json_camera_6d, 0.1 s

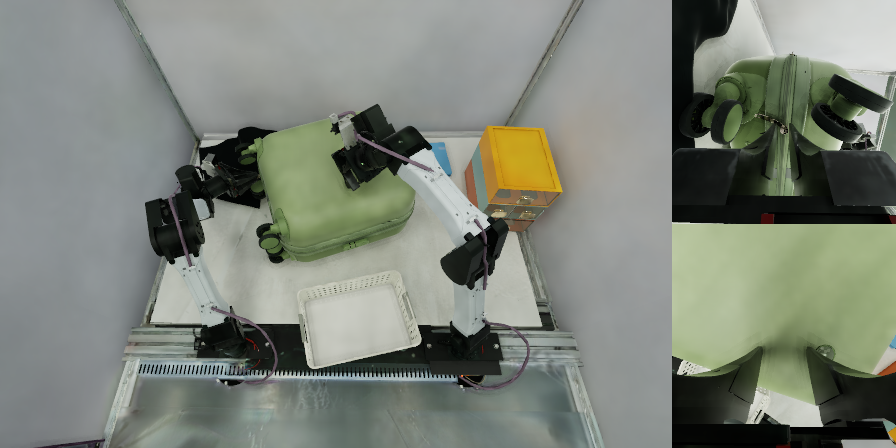R 53 -125 875, -38 -1 93, 74 -60 30, 57. L -262 -152 1057, 75 -53 39, 3 -56 -82, 15. Camera 956, -3 -49 -87
{"right": {"position": [0.053, -0.125, 0.875], "rotation": [-0.550, -0.801, -0.236, 0.744, -0.599, 0.298], "gripper": 0.057}, "left": {"position": [-0.262, -0.152, 1.057], "rotation": [-0.659, -0.631, 0.409, 0.030, -0.565, -0.825], "gripper": 0.015}}

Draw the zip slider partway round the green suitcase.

{"right": {"position": [0.061, -0.103, 0.894], "rotation": [-0.581, -0.802, -0.135, 0.744, -0.591, 0.312], "gripper": 0.058}, "left": {"position": [-0.254, -0.142, 1.048], "rotation": [-0.605, -0.673, 0.425, 0.025, -0.550, -0.835], "gripper": 0.000}}
